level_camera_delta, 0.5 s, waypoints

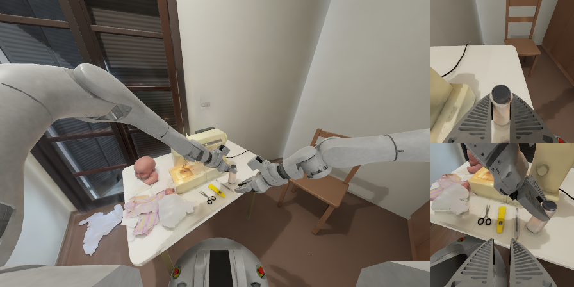R 121 477 435, -52 76 38, 59 -1 81, 33. L 112 490 590, 61 67 42, 56 0 -83, 37. Base. Camera 592, 0 46 89, 100 0 0

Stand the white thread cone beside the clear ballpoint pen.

R500500500500500500502 L500500500500500500533 B500500500
